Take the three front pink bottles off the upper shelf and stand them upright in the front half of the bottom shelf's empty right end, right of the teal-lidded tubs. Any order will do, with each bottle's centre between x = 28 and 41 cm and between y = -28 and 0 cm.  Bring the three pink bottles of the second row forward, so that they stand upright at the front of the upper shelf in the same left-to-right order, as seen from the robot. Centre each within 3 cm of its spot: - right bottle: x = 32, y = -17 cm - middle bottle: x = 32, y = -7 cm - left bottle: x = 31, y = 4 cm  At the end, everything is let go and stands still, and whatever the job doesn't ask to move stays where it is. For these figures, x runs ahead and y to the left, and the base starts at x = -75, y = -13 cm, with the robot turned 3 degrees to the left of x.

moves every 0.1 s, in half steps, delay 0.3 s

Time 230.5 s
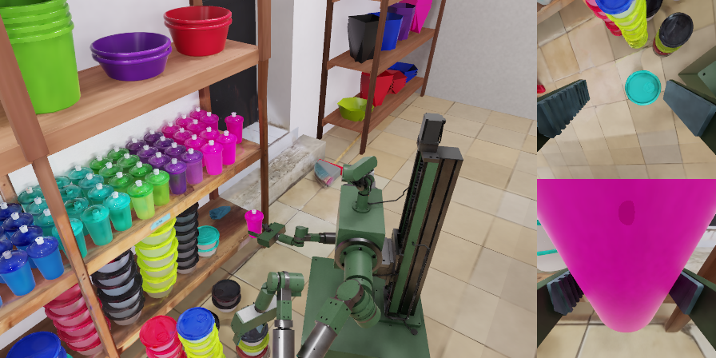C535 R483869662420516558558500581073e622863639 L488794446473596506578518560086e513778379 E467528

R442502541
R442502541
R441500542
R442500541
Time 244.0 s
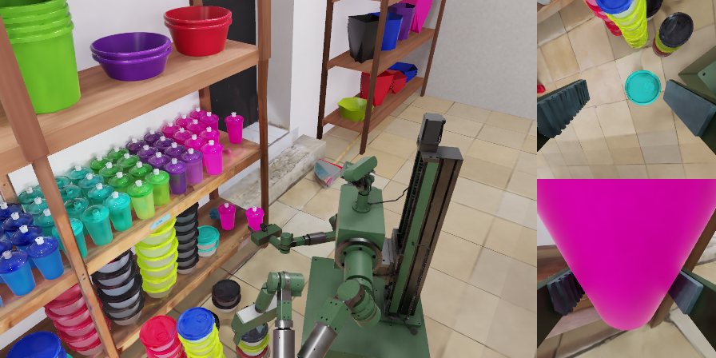C535 R483874678445515582583500555073e599863651 L488794446473596506578518560086e513778379 E467528

R482500528
R479502533
R478502532
R485500525
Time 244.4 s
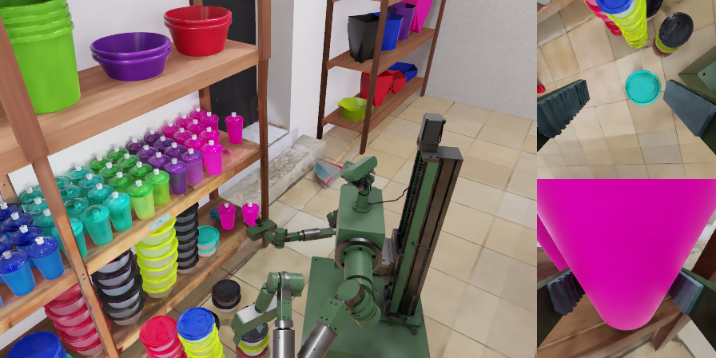C535 R478875686445515582583500555073e595862655 L488794446473596506578518560086e513778379 E467528

R488504517
R491510514
R494508511
R495506510
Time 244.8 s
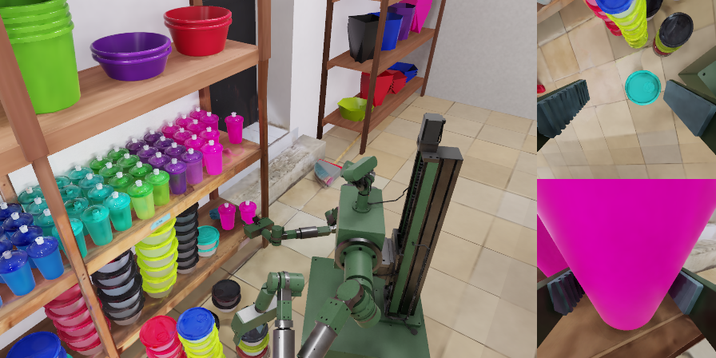C535 R474875692445515583583500555073e593861657 L488794446473596506578518560086e513778379 E467528

R494506508
R494504505
R496504507
R496504507
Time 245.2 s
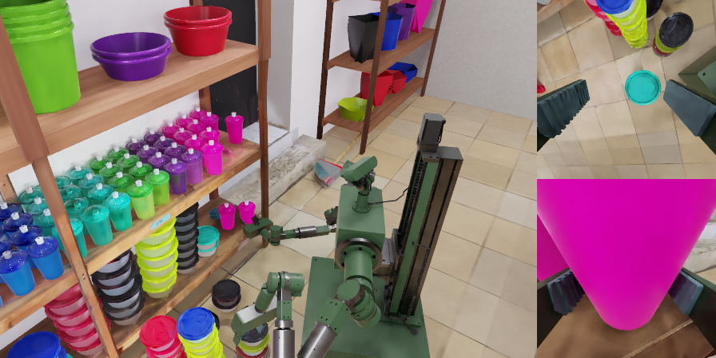C535 R473877694446515583583500555073e592861658 L488794446473596506578518560086e513778379 E467528

R497504506
R497502503
hold
hold
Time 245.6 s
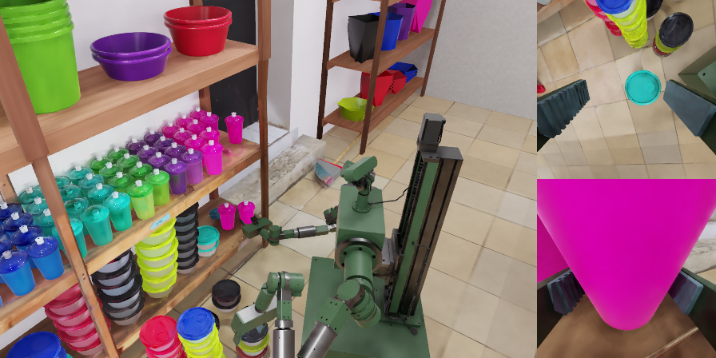C535 R472878695445515583583500555073e591860659 L488794446473596506578518560086e513778379 E467528

hold
hold
R500500500500502500514
R500498500500502500514
R501498501500500500511
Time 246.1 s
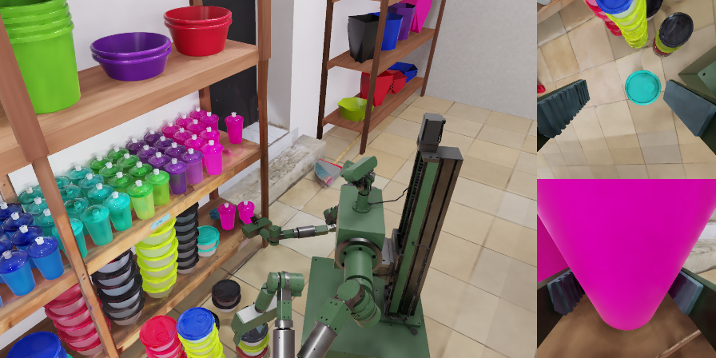C535 R472878696446514583584500555073e591860659 L488794446473596506578518560086e513778379 E467528

hold
hold
hold
R515498475
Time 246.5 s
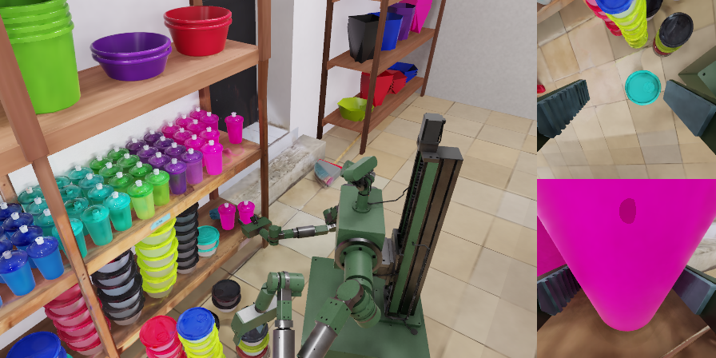C535 R472878696446514583584500555087e591860658 L488794446473596506578518560086e513778379 E467528

R533496450500502500500
R534482446500500500500
R529466451500496500500
R531436452500490500500
R533412447500484500500
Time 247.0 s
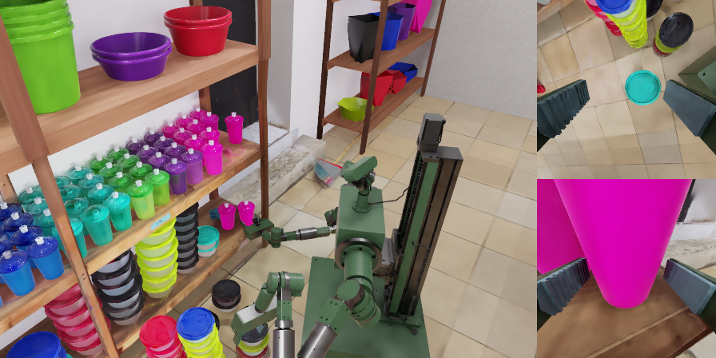C535 R476877690447514583584501554087e594861656 L488794446473596506578518560086e513778379 E467528

R531404449500484500500
R531404449499484499500
R521402450500484500500
R514400451499484501500
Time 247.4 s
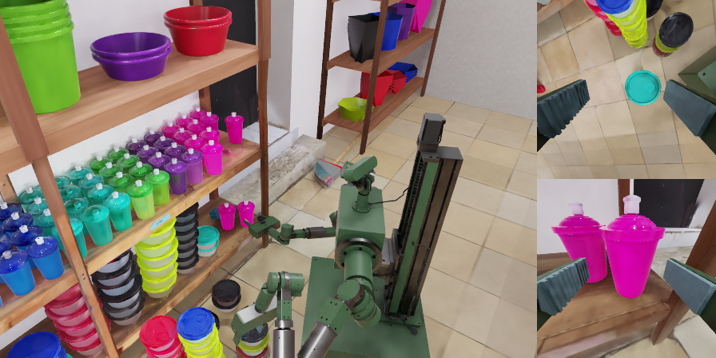C535 R483859677438514577578500562087e601862655 L488794446473596506578518560086e513778379 E467528

R503396453499482501500
R492392456499482501500e470500479
R482392460500484500500e449498471
R476394460499484501500
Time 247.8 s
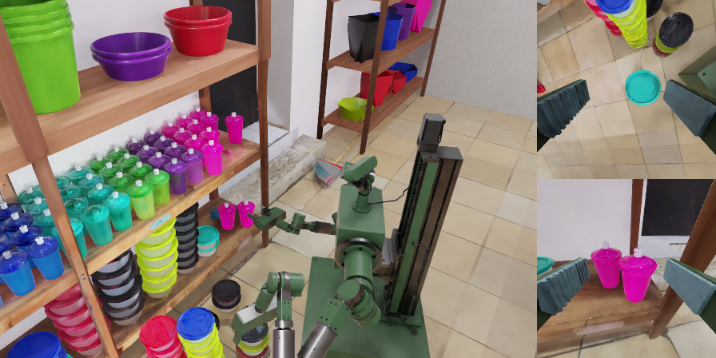C535 R486841668430514570571499570087e602862655 L488794446473596506578518560086e513778379 E467528

R472392461499484501500
R470390462499484501500
R470390462499484501500
R471390464499484501500
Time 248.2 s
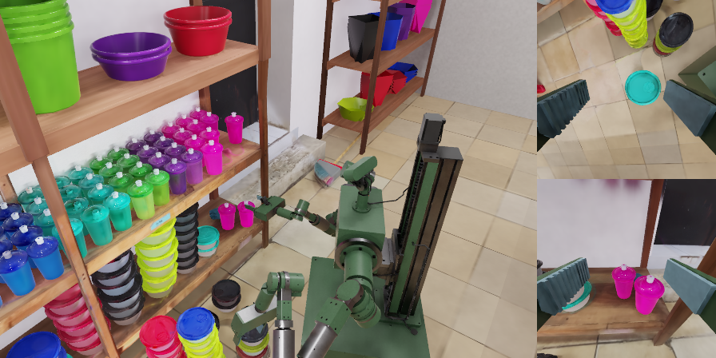C535 R481816659421515560561499580087e588860650 L488794446473596506578518560086e513778379 E467528

R470390462500484503500e397460457
R470390462500482503500e395450453
R472390461499482501500
R473388462499484501500
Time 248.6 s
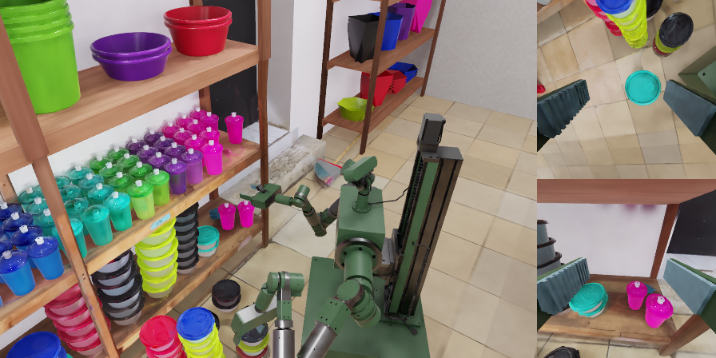C535 R475793651415514551551499586087e566853644 L488794446473596506578518560086e513778379 E467528

R472388461499484501500
R472388461499484501500
R472388461499484501500
R472388461500482503500
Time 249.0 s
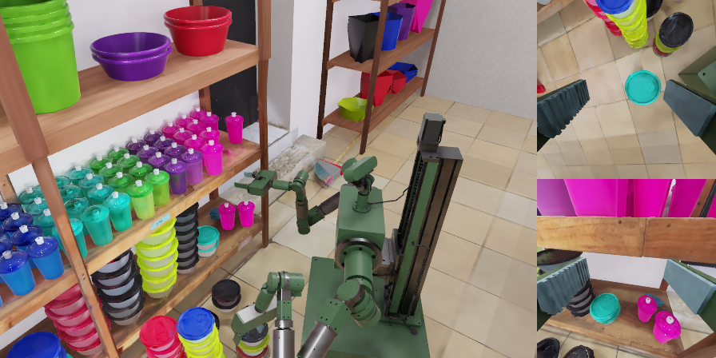C535 R470774644410515541541499591087e547842636 L488794446473596506578518560086e513778379 E467528

R484430474500488503500e459442462
R496472490e490480469
R500494497
hold
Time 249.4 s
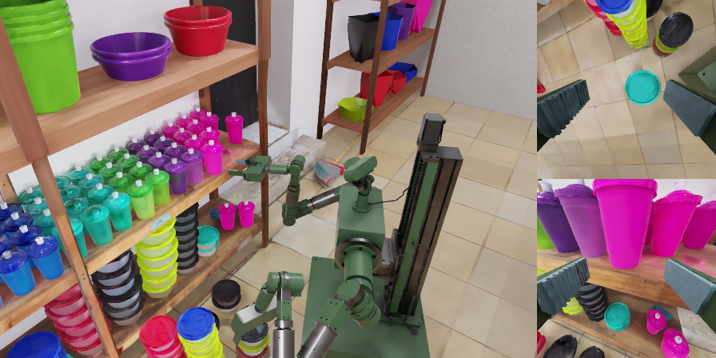C535 R464751636405514529530500596087e530824630 L488794446473596506578518560086e513778379 E467528

hold
hold
hold
R473508509500504500500
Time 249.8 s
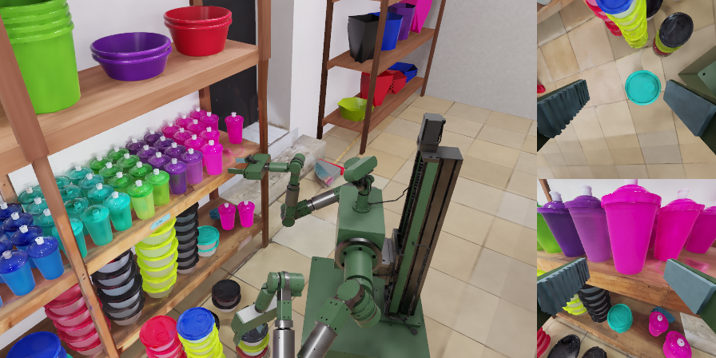C535 R464750635405514529529500596087e529823627 L488794446473596506578518560086e513778379 E467528

R447516519500510500500
R437518526499508499500
R436514525500504500500
R440510523500504500500e504504499
R464506514e502500487
R469502510
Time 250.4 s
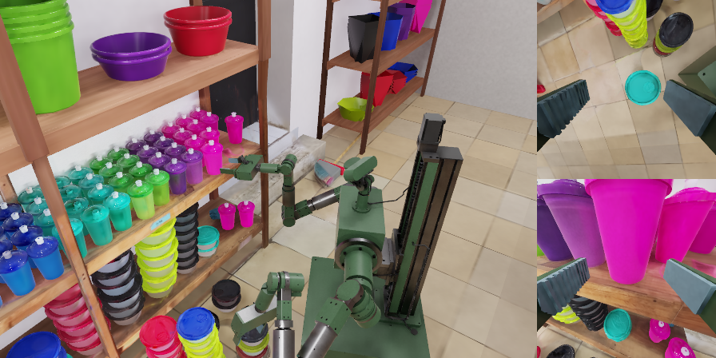C535 R451753640407514533534500594087e530824628 L488794446473596506578518560086e513778379 E467528

R466502513
R470500512
R474500510
R477500508e499496490
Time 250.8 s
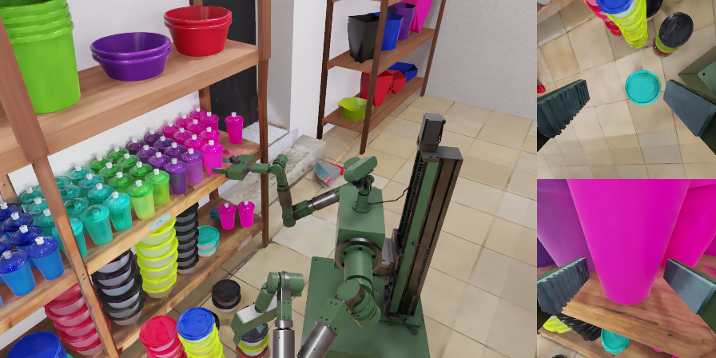C535 R443755643407515535535500594087e530824629 L488794446473596506578518560086e513778379 E467528

R487500507e500498486
R496500501500500500460
R499500499500500500460
R500500500500500500460
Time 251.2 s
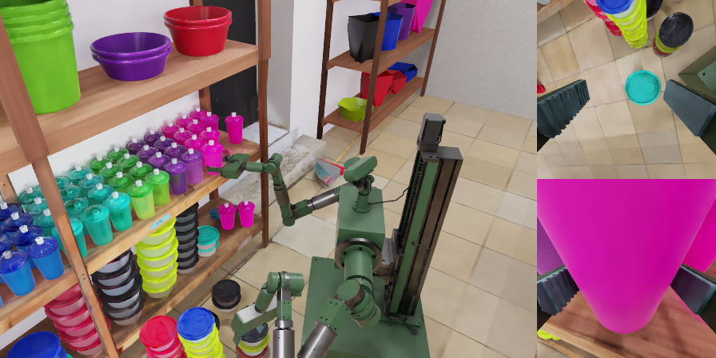C535 R439754645407514535535501594087e529824629 L488794446473596506578518560086e513778379 E467528

R500498500500500500460
R500498500500500500460
R504484499
R507470496
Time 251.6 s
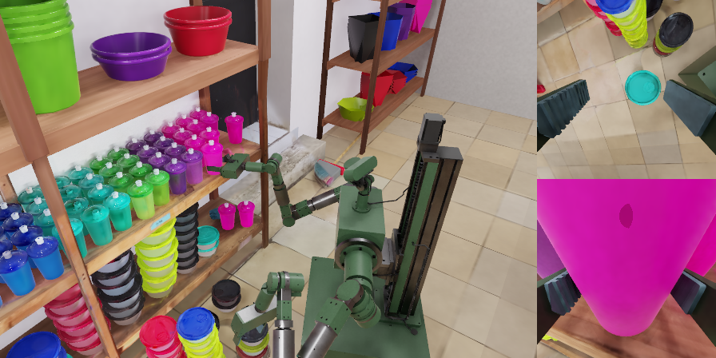C535 R439754645407514535535500594076e529823628 L488794446473596506578518560086e513778379 E467528

R504478499
R503492500
R500498500
hold
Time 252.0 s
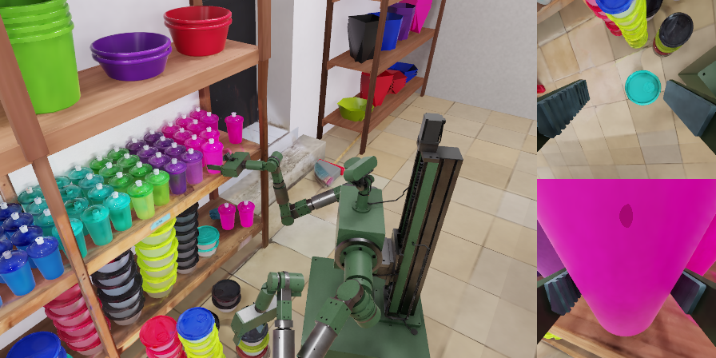C535 R439751644407515535535500594076e528821628 L488794446473596506578518560086e513778379 E467528

hold
R529498490
R554498479
R564496475
R566496474
R563496474
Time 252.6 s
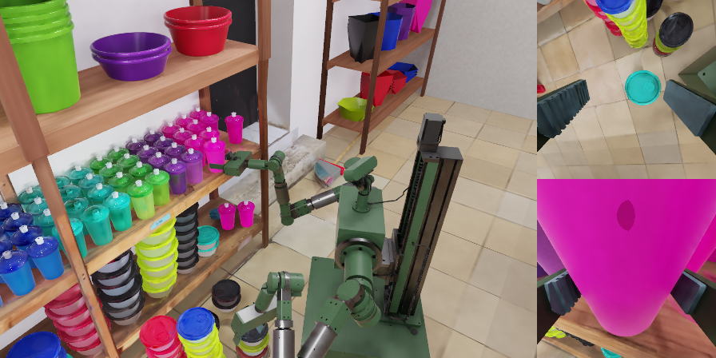C535 R444750644407514535535501594076e528821627 L488794446473596506578518560086e513778379 E467528

R563498474
R564500475
R564500475500502500490
R554522482
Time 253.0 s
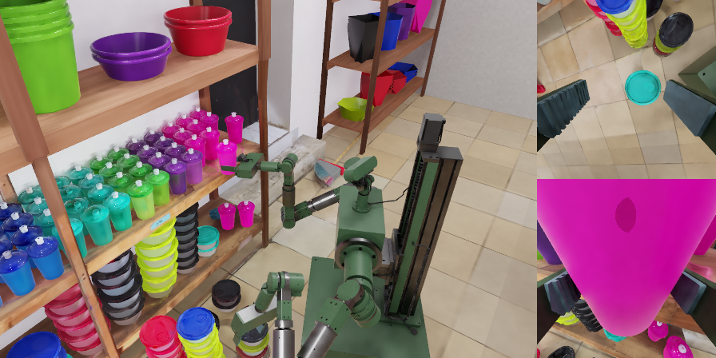C535 R459750638407514535535500594076e530822622 L488794446473596506578518560086e513778379 E467528

R546542487
R528560498e540556525
R515568505e548562540
R511570509
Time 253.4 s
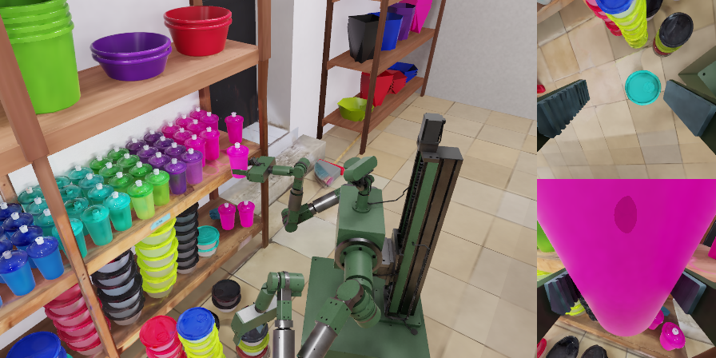C535 R471754633408514535536500593076e534827620 L488794446473596506578518560086e513778379 E467528

R510570507
R507572507
R505572509500502500490
R505570509
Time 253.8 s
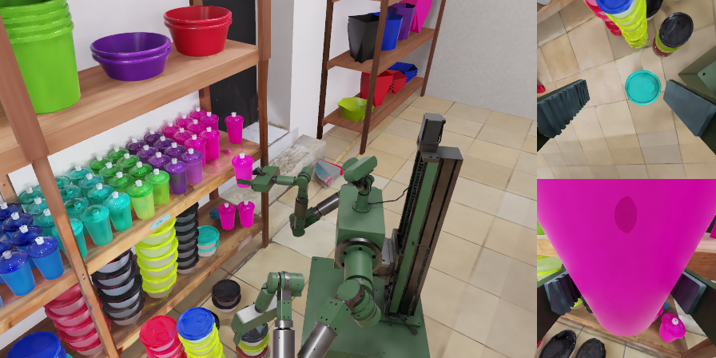C535 R474768635408514536536500593076e545839625 L488794446473596506578518560086e513778379 E467528

R505572509
R505572509
R507572510
R505572511
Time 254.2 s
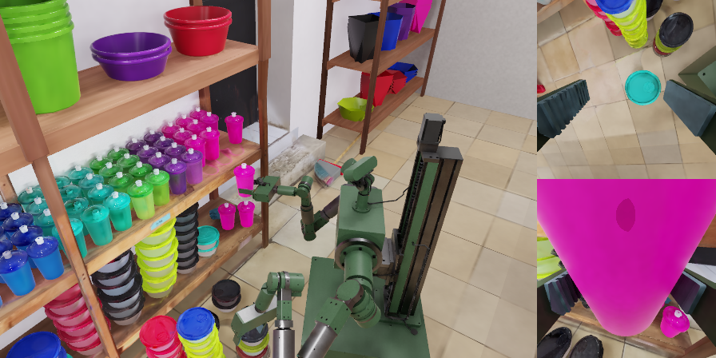C535 R475783636408514536537501593076e560851632 L488794446473596506578518560086e513778379 E467528

R504570510
R505572509e580526518
R505572509501502499490e582522514
R507572507
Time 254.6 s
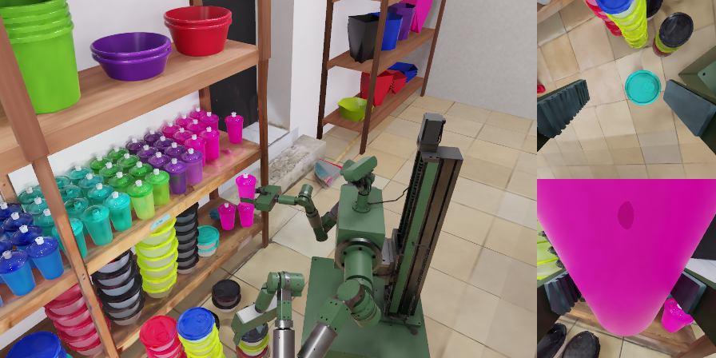C535 R476796638408514536537501593076e575858638 L488794446473596506578518560086e513778379 E467528

R507570507
R507572510
R507570510
R507570510
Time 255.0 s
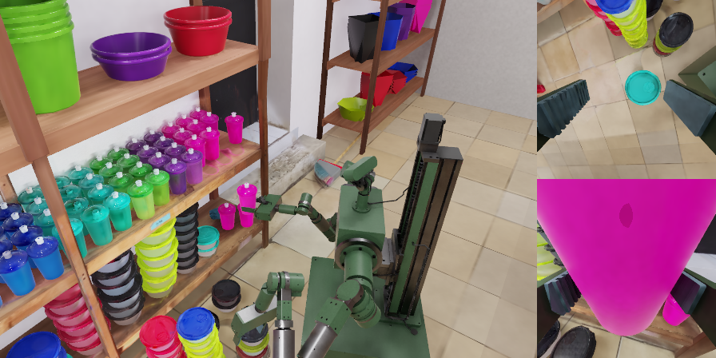C535 R477812640408514537538501593076e592862643 L488794446473596506578518560086e513778379 E467528

R507570510
R505570509e555500503
R504570510500502500490e551500499
R503572509
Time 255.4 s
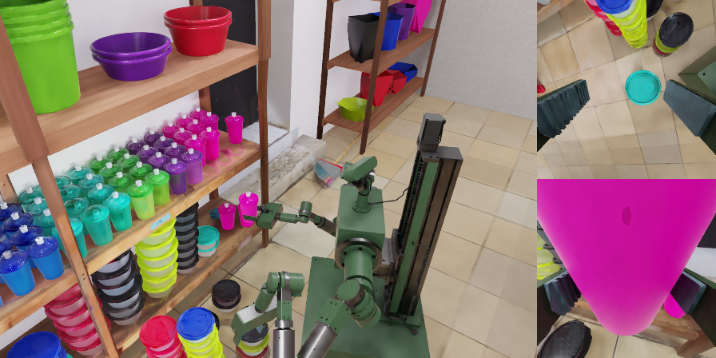C535 R478827642408514537538501593076e605863648 L488794446473596506578518560086e513778379 E467528

R504568510
R501568510
R498570513
R495568513
